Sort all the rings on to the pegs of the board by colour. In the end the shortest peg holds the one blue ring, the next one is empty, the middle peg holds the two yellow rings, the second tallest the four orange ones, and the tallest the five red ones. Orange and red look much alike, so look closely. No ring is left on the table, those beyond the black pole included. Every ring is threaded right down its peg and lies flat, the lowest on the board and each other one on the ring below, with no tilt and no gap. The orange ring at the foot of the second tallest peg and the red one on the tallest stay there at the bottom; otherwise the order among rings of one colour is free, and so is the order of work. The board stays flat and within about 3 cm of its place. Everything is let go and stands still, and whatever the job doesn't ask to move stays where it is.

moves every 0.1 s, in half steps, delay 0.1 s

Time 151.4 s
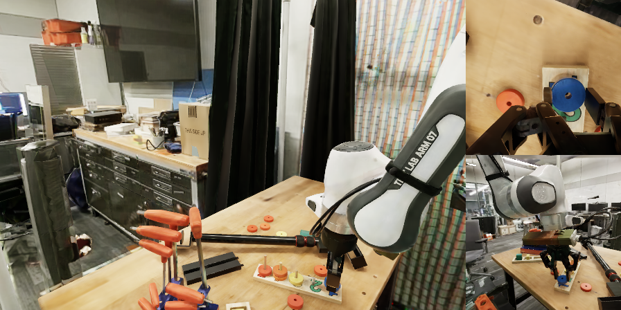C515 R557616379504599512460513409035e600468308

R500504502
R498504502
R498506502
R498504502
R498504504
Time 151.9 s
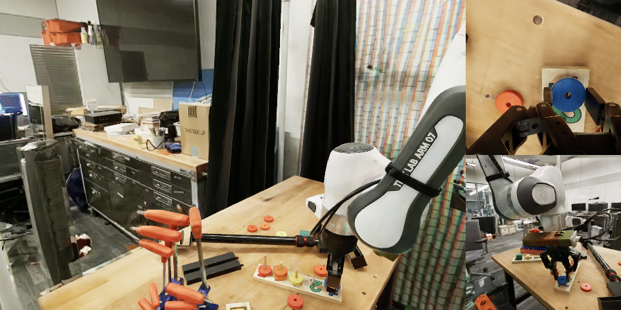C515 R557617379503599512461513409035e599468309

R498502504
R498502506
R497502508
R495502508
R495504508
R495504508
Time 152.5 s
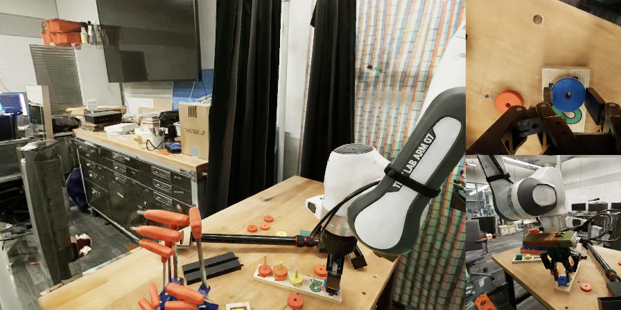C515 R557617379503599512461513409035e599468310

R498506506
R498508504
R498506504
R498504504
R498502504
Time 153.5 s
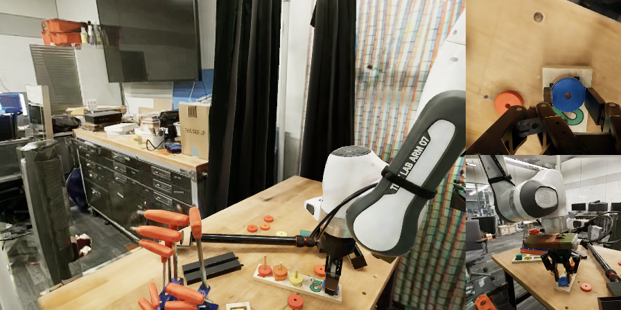C515 R556619380504599512461513409035e597468312

hold
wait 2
R500498500490500501490
R498500500482500505490
R496502498476498502490
R496506496474496500490
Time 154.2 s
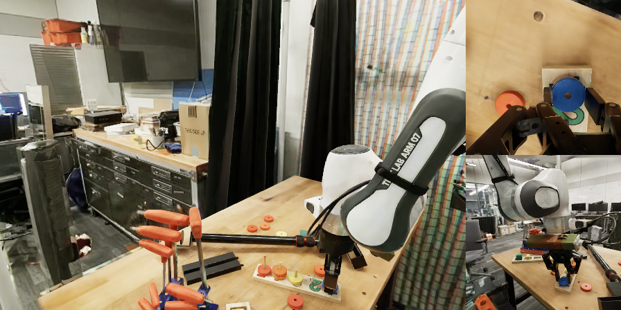C515 R556619381502600509459509409035e597468313

R495508494477496492490
R495508494481496488490
R496506494485496489490
R498504494489496491490
R500502494492496495490
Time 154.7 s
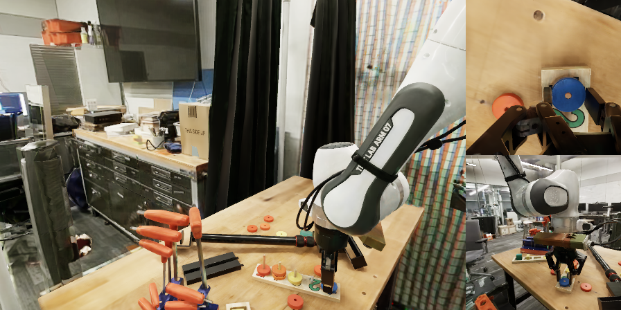C515 R556619381506600499459502409035e595469316

R501502492494496496490
R501502490494498498490
R501504490494498498490
R501504490494498498490
R501504490
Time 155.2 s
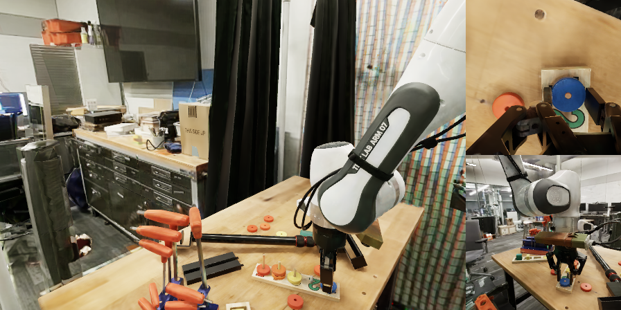C515 R556619381507600498460501408035e595469317

R503502490496498500514
R503502492498498500509
R502500494498498500521
R502498496500498500516
R500482500500500502510
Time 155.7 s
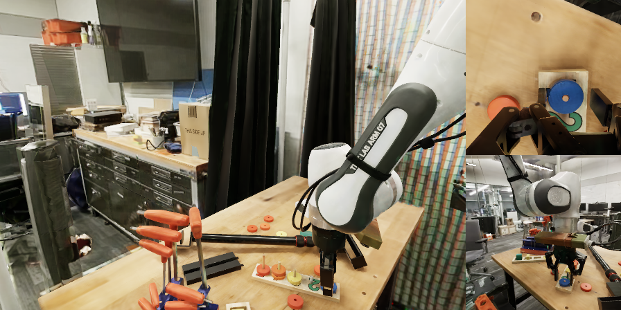C515 R556620380509600496461500408050e594469317

R500466504
R499442510502502502500
R495420514502504502500
R489398535502508504506
R484384553504512504506
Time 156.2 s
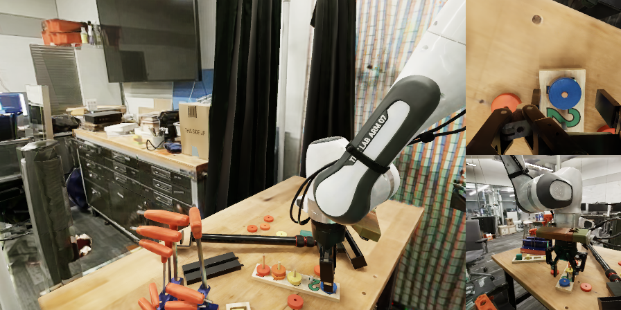C515 R556615381511599495460499408057e596468315

R474394592504518502511
R466412622502522500506
R460444647500528498511
R456474665498532496506
R454500675496532496505
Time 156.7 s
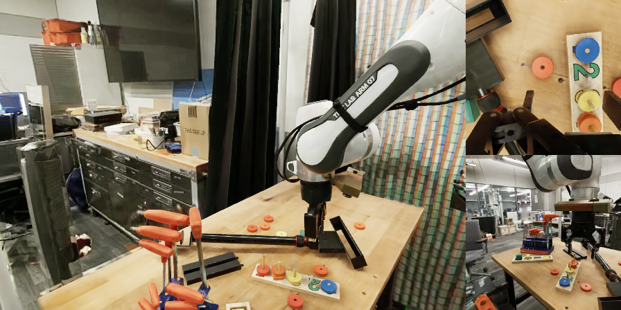C515 R551598397509599495452500412072e597469315

R451512681495532494500
R449522682495532494500
R447528684496532494500
R452560667496528496500
R458592649498524498500
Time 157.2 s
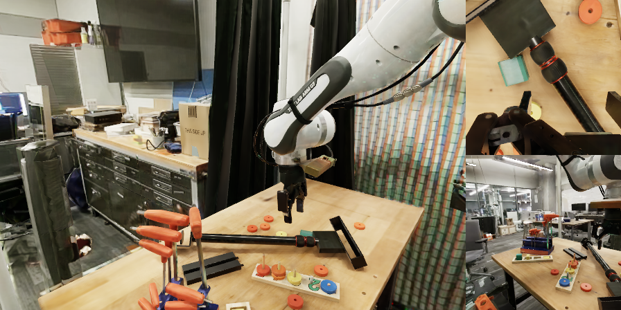C515 R543599427511599491438500422074e583477337

R470612602498518498500
R481616565498514498500
R487592539500510500500
R488566529504508502500
R490540525506508504500
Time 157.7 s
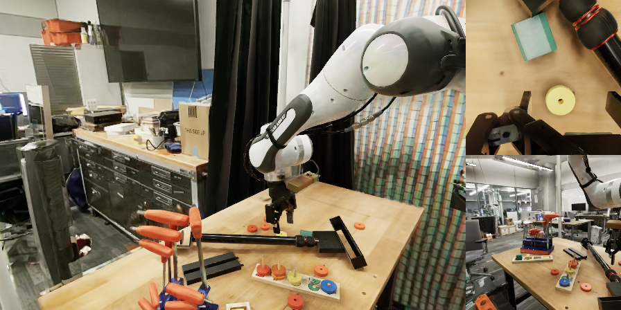C515 R540618439514598487433500426074e572491353

R490524523507508507500
R490514519507508507500
R493510517505508506500
R493506515505506506500
R493504517505506506500
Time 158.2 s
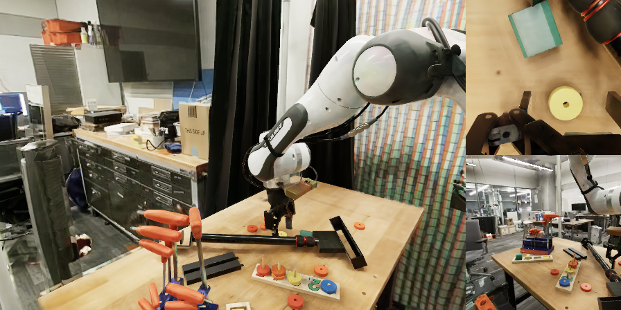C515 R540623440514598487433500426074e571494356

R493502517505506506500
R493500517505506506500
R493500515505506506500
R493500515505506506500
R495500512504506504500
R495502508504504502500
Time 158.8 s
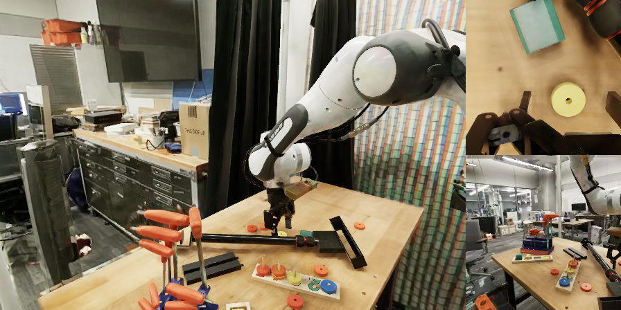C515 R539623442512599488432500427074e571494356

R498502504
R498500500
hold
hold
hold
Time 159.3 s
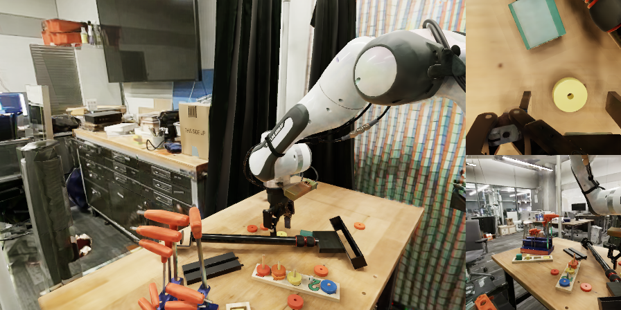C515 R538623443511599489431500428074e572494357

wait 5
R500500498500500500460
R496500498500500500460
R496500498500500500460
R496500498500500500460
R496500498500500500460
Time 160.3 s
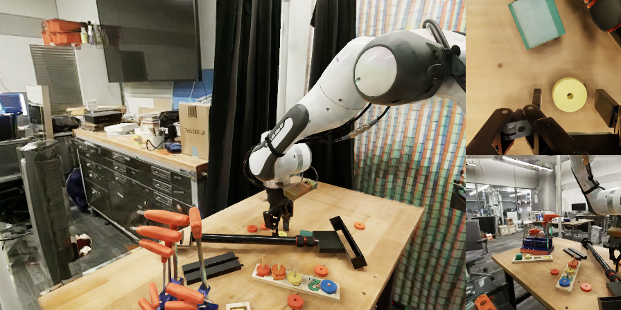C515 R538623442511599489431500428050e572494357

R496500498500500500460
R496490498500500500463
R498482498500500500465
R498468498500500500465
R498454498500500500465
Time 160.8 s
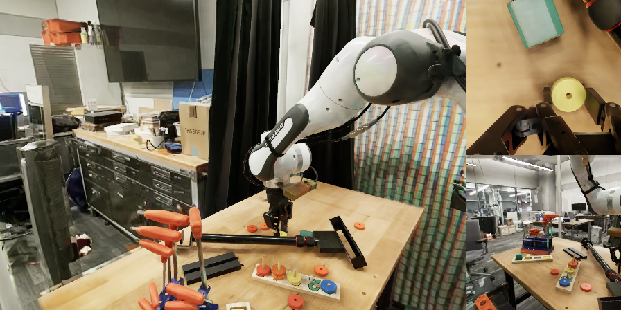C515 R538623442511599489431500428035e572494356

R500432496
R503414492
R504394470498494498490
R506378450500490498490
R508392406504482500490
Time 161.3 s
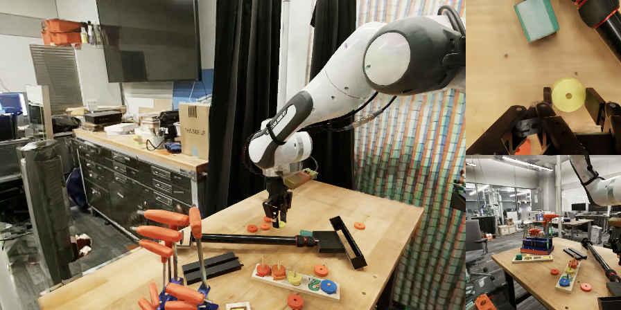C515 R537612443510599492431500427035e574489352

R511412366506478502490
R515444335510472505490
R516468323513468507490
R519482319515464507490
R523488319517464509490
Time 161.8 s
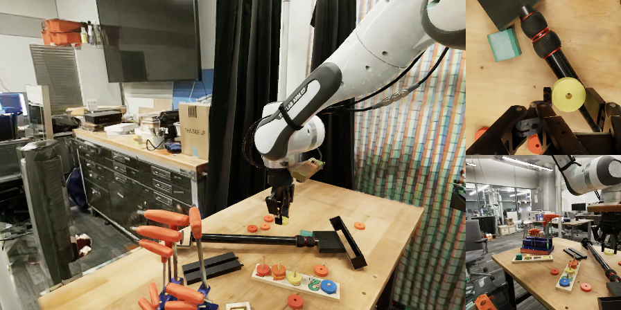C515 R535601423509600498441504419035e582476335

R522496325517464509490
R522502329517468509490
R521518359513474507490
R519530389511480507490
R515534433508488505490
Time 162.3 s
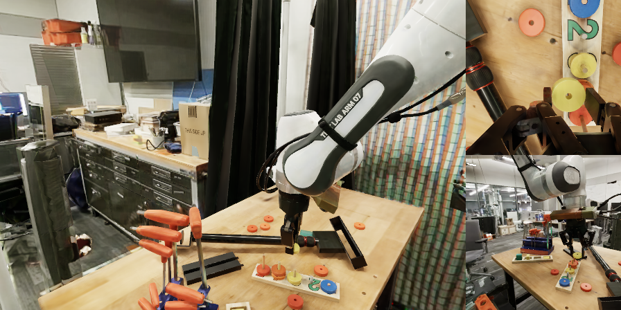C515 R536604394504600508458509410035e593469316

R511534465506494502490
R505526488
R500518500
R498514506
R497510508
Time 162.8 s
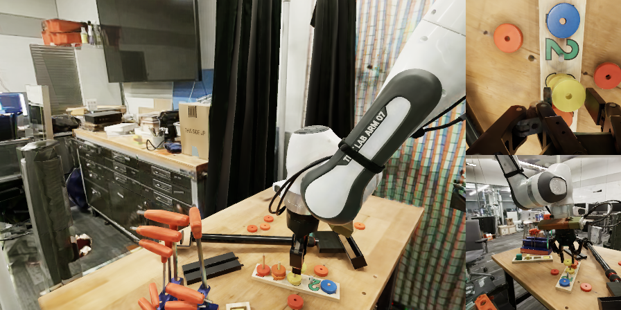C515 R538610386502599510462511408035e594468314

R497506510
R499502510
R499500510
R499498510
R499498510
R499498510
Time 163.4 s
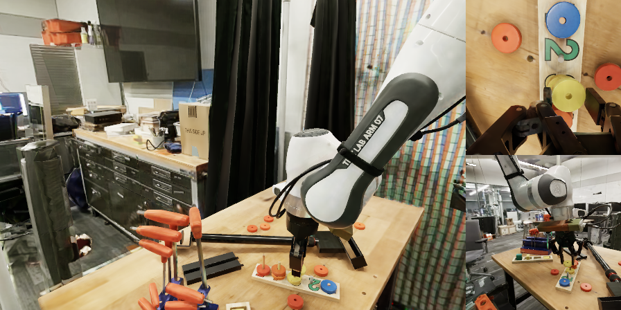C515 R538611386502599511462511408035e593469315

R499498508
R499500508
R500500506
R500500506
R500500504
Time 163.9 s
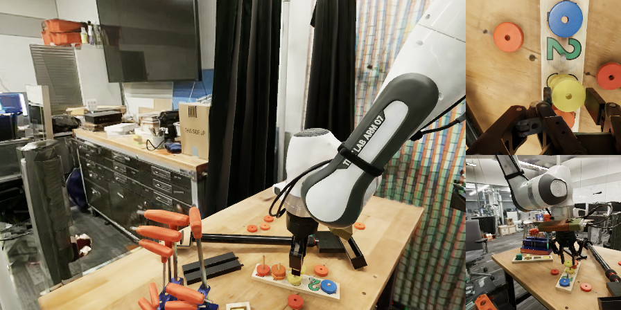C515 R538611387502599511461511408035e593469315

hold
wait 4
R496502504
R493504507
R493506507
R494506505
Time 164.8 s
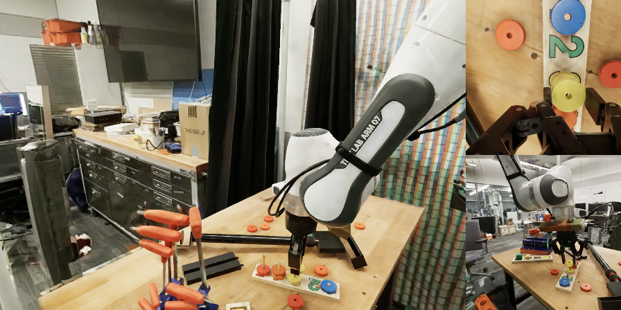C515 R538611388502599511461511408035e593469316

R496506502
R498504500
R498504500
R498504500
R498504502
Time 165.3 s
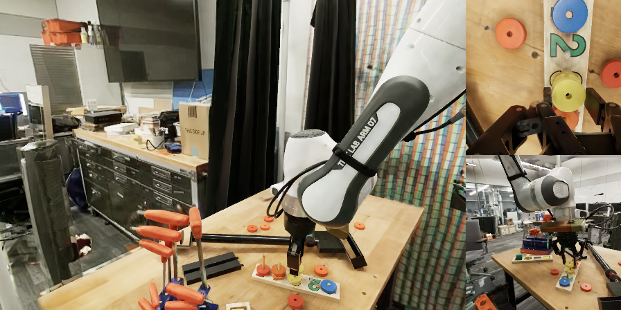C515 R537612388503599511462511408035e592469317

R498504502
R498502502
R498502502
R498502504
R496502504
R496504504
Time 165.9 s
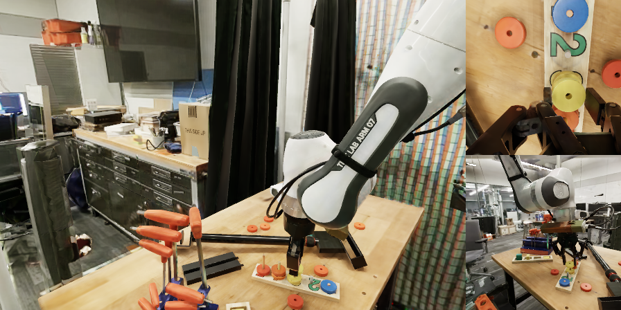C515 R537613388503599511462511408035e591469318

R498504504
R498506502
R500508502
R500506500
R500504500
